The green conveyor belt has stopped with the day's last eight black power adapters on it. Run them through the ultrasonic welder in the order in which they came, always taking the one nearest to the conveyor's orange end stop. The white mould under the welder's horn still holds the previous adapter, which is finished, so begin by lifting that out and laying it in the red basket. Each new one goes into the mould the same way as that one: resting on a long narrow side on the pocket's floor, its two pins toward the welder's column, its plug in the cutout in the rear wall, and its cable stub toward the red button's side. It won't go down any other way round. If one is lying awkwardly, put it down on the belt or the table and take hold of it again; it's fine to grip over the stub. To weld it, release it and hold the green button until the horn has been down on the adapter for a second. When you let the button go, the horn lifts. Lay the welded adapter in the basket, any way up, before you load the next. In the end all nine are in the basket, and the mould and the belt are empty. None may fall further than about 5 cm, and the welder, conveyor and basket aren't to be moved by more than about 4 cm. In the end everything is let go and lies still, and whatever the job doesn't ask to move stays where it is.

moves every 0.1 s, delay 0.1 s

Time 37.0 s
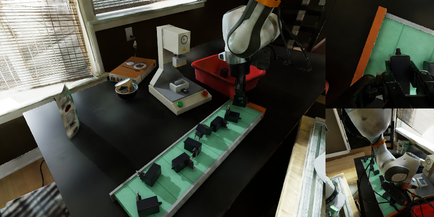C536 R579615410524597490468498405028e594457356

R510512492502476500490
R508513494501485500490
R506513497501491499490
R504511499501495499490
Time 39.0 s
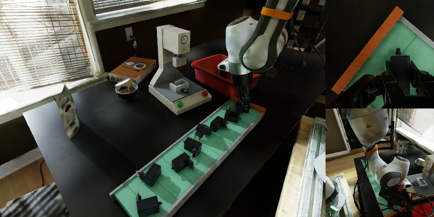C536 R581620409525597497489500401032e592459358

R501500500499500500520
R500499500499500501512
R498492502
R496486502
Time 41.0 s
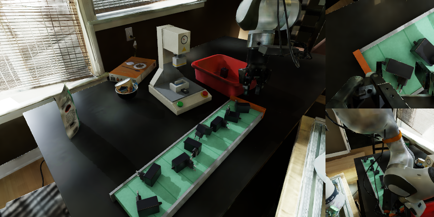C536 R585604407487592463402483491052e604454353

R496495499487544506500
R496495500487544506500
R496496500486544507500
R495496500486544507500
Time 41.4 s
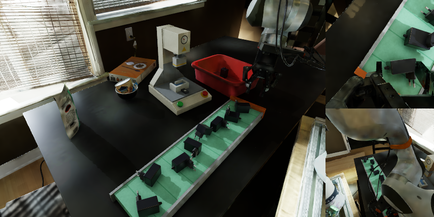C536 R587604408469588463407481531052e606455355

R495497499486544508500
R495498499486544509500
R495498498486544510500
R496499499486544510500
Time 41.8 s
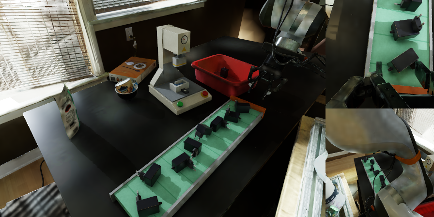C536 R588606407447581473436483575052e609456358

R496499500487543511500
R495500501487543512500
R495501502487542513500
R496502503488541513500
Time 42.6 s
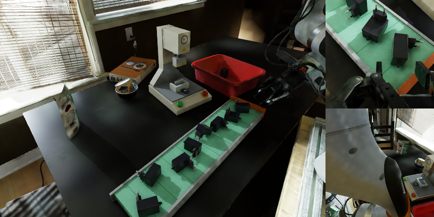C536 R591612406427568503504499600052e614458363

R492493508498511506500
R491491508500507506500
R491490508501505505500
R491490508501504505500
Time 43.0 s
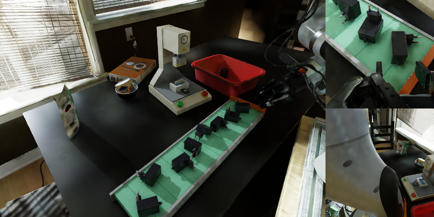C536 R591613406426567506509501600052e614459364

R492490508501504505500
R493491507501503504500
R496493505501502502500
R497495504
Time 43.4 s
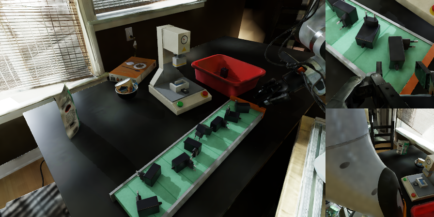C536 R590612407424565508511501599052e614459363

R498496503
R498496502
R499497501
hold
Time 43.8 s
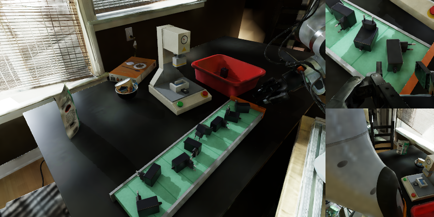C536 R589610408424564509512500599052e615459363

hold
R501501498
R501502498
R501502498
R501502498
R501502498
R501501499
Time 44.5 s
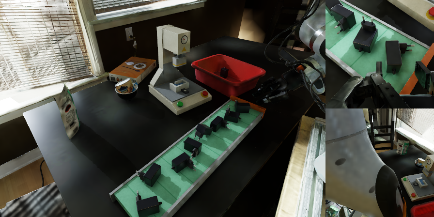C536 R589610408424564509512500599052e614458363

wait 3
R499503500
R496504500
R490510500
R484515501
R480521501
R479525501
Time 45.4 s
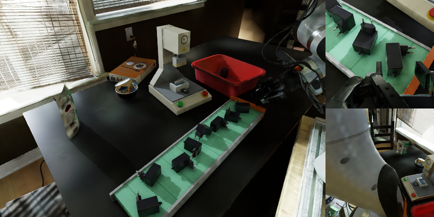C536 R585612408424564510513501599052e613459364

R483525501
R488522502502497499500
R493518504502497499500
R497514505502497499500
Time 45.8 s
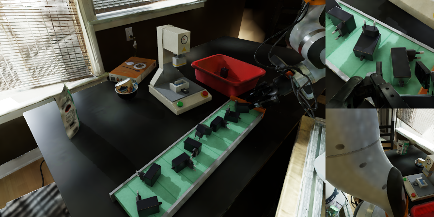C536 R581615407423564509513502599052e612461366

R499511505502498499500
R499510505
R498509504
R498509504
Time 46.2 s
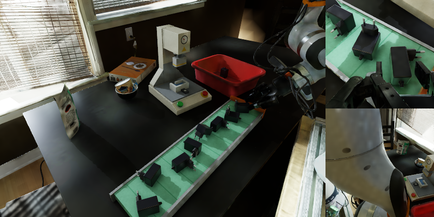C536 R581616408424564509512501599052e611462368

R498509503501498499460
R499507502501499499460
R500505501500499500460
R502502500500500500461
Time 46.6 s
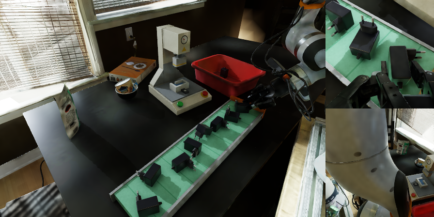C536 R580618408424564508511500599029e610463370

R502499500500500500470
R502499500500500500472
R501495500500500500472
R500492499500500500472
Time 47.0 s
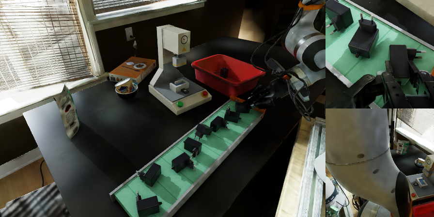C536 R581618409424565509511500599028e610464370

R498482501
R496472503500498501490
R481462515500491502490
R467454526499485502490
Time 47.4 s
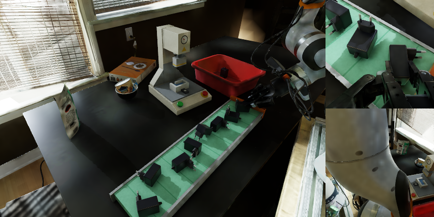C536 R579615411424564506507498600028e609462368

R449453541498478503490
R436456551497474503490
R431466556496472502490
R432477558495472500490
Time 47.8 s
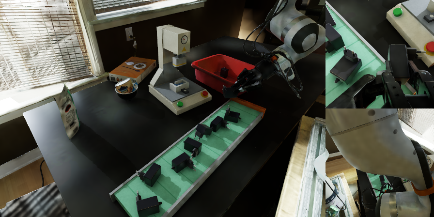C536 R564602425422562490485496599028e605463368

R437490559495474499490
R441500560495476498490
R443508561496480497490
R444512562496483496490
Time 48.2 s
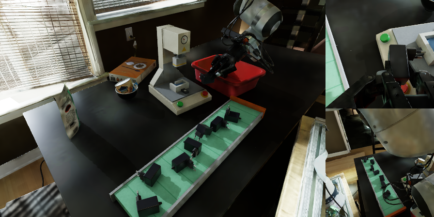C536 R543597443427563472461496592028e598471376

R449514555496487496490
R454514549496490497490
R466514537496493497490
R476513528496495497490
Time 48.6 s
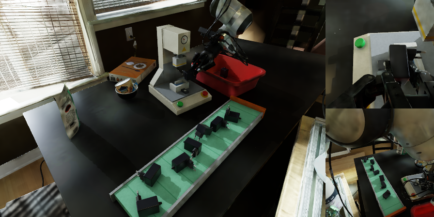C536 R526602458432564465451496587028e591487386

R487511518496497497490
R493508511496498498490
R498504505496498498490
R501500502496499498490
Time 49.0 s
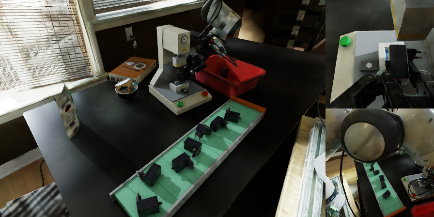C536 R522606462433564463449496586028e589494389

R503497501496499498490
R504496500496499498490
R504495499496499498490
R505495499496499497490
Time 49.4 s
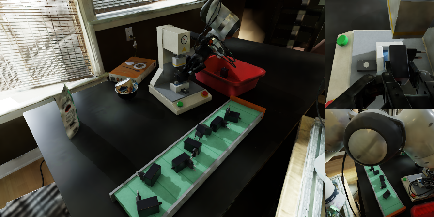C536 R521606462433564463449496586028e588495390

R505495498496500497490
R505495499497500498490
R504496500
R503497500
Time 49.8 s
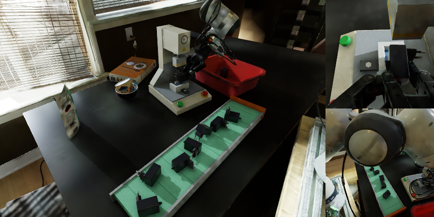C536 R522605462435565461448500586028e589496390

R502498500
hold
hold
hold
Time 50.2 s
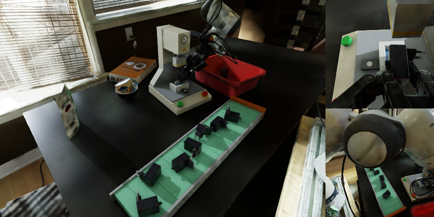C536 R522605462434564461449500586028e590496391

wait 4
R498501498
R496502497
R491503494500498500490
R486504491500497500490
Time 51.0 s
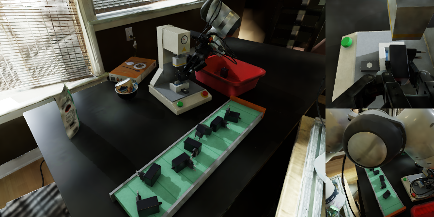C536 R521605461434564460448500585028e589496391

R485505490500497500490
R486506491501497499490
R491505494
R495505498
